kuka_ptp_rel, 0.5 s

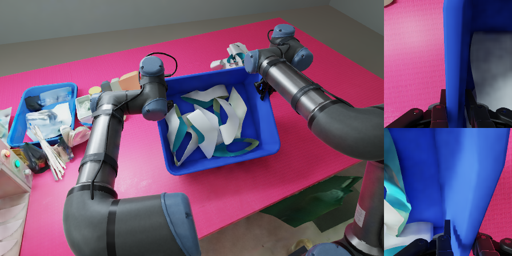R joints -101 -115 -72 -84 90 0, 624 -565 251, -2 0 -100, -22 -98 0, 23. L joints -109 -128 -57 -69 92 -7, 734 -83 247, 27 -6 -96, -23 -97 0, 23. Camera 48 98 943, 60 -30 -74, -45 -90 0

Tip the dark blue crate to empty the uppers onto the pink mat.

R: PTP_REL {A1 -1.27, A2 -0.59, A3 1.01, A4 2.57, A5 -0.07, A6 -3.00}
R: GRIP(0.0)
L: PTP_REL {A1 -1.64, A2 0.70, A3 -1.47, A4 3.43, A5 1.71, A6 -2.99}
L: GRIP(0.0)
